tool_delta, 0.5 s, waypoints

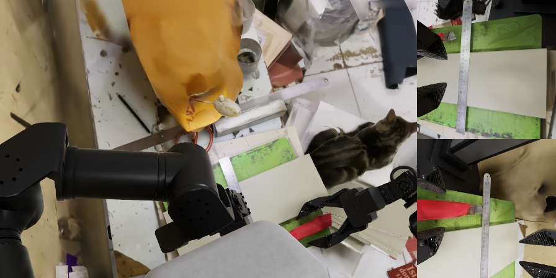R 226 1099 114, -76 58 -31, -38 0 93, 54. L 74 1013 138, 25 96 12, -38 -2 93, 37. Camera 1134, 0 96 29, 100 0 0

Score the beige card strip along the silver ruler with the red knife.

R536500437500500500504 L500500500500500500499
